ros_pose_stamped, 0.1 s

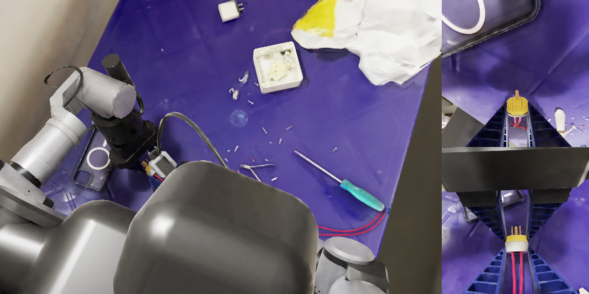R 234 199 46, 19 75 -63, 94 -33 -10, 34. L 242 221 49, -19 -28 -94, 94 -32 -9, 32. Camera 52 -35 1284, 23 9 -97, 37 -93 0
right_pose: {position: {x: 0.2342, y: 0.1986, z: 0.0461}, orientation: {x: -0.751, y: -0.504, z: -0.320, w: 0.284}}
right_gripper: {position: 0.0339}
left_pose: {position: {x: 0.2422, y: 0.2211, z: 0.0491}, orientation: {x: 0.797, y: 0.580, z: -0.159, w: 0.058}}
left_gripper: {position: 0.0320}

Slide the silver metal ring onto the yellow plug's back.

right_pose: {position: {x: 0.2342, y: 0.2005, z: 0.0474}, orientation: {x: -0.750, y: -0.503, z: -0.321, w: 0.285}}
right_gripper: {position: 0.0000}
left_pose: {position: {x: 0.2420, y: 0.2215, z: 0.0492}, orientation: {x: 0.797, y: 0.580, z: -0.159, w: 0.058}}
left_gripper: {position: 0.0000}
